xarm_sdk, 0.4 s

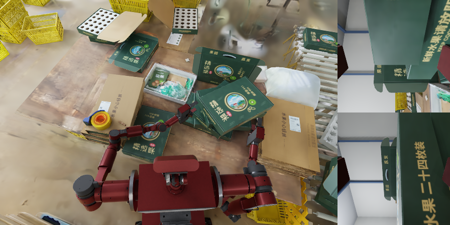R 389 -566 337, 93 -36 1, 1 0 -100, 92. L 561 -188 301, 55 -84 1, 1 -1 -100, 86. Camera -113 31 1389, 50 -2 -86, -5 -100 0
right.set_servo_cartesian([389.0, -566.0, 337.4, -89.6, 0.2, -111.0])
right.set_gripper_position(849)
left.set_servo_cartesian([561.0, -188.1, 300.9, -89.5, 0.2, -146.9])
left.set_gripper_position(799)

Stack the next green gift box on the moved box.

right.set_servo_cartesian([392.0, -567.0, 296.4, -89.7, 0.6, -111.0])
right.set_gripper_position(850)
left.set_servo_cartesian([560.9, -188.1, 300.8, -89.6, 0.1, -147.0])
left.set_gripper_position(791)
